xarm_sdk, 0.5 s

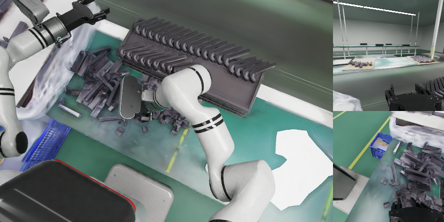R 304 68 99, -10 40 -91, 91 41 9, 31. L 522 323 207, 94 -25 -24, -25 -97 2, 64. Camera 176 -93 763, 24 12 -96, 45 -89 0
right.set_servo_cartesian([303.6, 67.8, 98.8, 174.5, -23.9, 116.7])
right.set_gripper_position(410)
left.set_servo_cartesian([522.5, 322.7, 206.6, 175.4, -76.3, -10.2])
left.set_gripper_position(850)

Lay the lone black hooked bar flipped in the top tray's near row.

right.set_servo_cartesian([295.9, 85.8, 85.4, 176.3, -22.8, 121.5])
right.set_gripper_position(397)
